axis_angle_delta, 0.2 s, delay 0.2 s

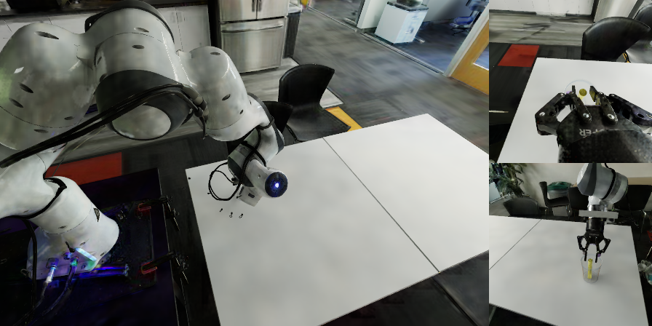R 518 139 125, 1 73 -68, 100 1 1, 40. Camera 295 -441 849, 25 64 -72, 94 -35 1

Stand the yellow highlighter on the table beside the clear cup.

position: -0.4 -0.7 -0.1; rotation: -0.89 0.44 -0.15 2.1; gripper: 3.9
